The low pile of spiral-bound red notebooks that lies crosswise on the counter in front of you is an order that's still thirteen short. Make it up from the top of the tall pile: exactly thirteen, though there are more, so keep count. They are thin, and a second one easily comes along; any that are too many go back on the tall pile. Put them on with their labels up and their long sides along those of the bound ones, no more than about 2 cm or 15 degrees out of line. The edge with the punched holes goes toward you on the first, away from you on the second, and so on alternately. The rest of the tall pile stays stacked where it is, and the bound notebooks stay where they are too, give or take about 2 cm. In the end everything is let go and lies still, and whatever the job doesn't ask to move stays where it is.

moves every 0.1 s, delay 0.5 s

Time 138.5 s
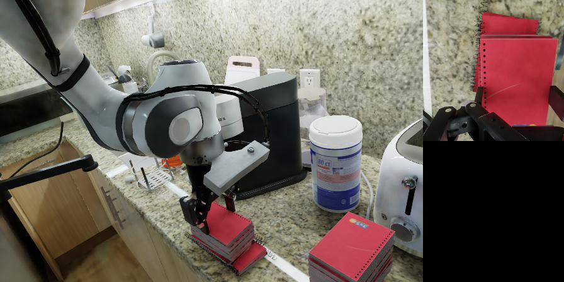C525 R487605365499600500427500432076e436459299

R511467488499526499500
R516467484499527499500
R522472479499528499500
R526477477499529499500
R531485475499529499500
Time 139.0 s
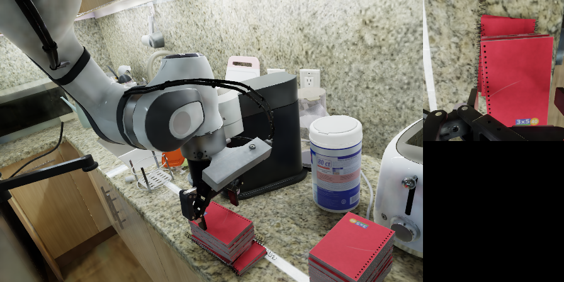C525 R488602366499600500421499439088e435458298

R533491474499529500500
R536494473499529500500
R538497473500529500500
R528499482500521500500
R529501483500520500500
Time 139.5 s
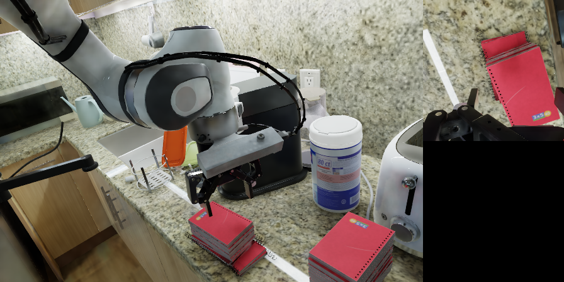C525 R496593361499600500406499467088e432454295

R531502483499522500500
R525502487499518500500
R530502484499520500500
R534502482500523501500
R527501485500519501500
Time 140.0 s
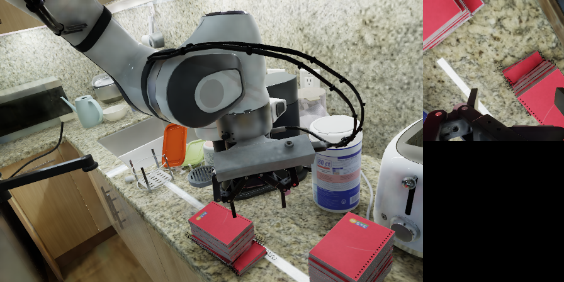C525 R509591351500600500400500496088e434454293

R531502483500520500500
R533503482499523500500
R536504481499526500500
R536505481499526500500
R528505486499520500500
